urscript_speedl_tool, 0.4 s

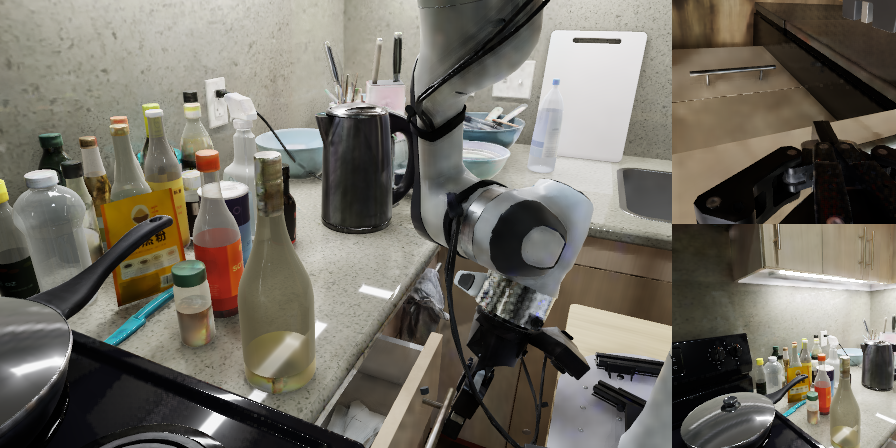R 155 515 484, -39 88 -26, -33 -40 -86, 0. Camera 422, 0 41 91, 100 0 0

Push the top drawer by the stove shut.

speedl(in_tool([-0.116, -0.021, 0.049, 0.00, -0.38, -0.18]), a=5)
rq_move(255)
